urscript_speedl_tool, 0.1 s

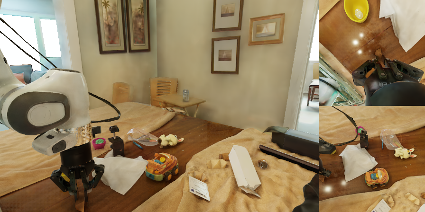R -218 386 463, -1 100 -1, 97 1 23, 21. Camera 417, 0 27 96, 100 1 0

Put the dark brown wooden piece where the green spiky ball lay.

speedl(in_tool([-0.002, -0.009, 0.011, 0.00, 0.00, 0.00]), a=5)
rq_move(255)
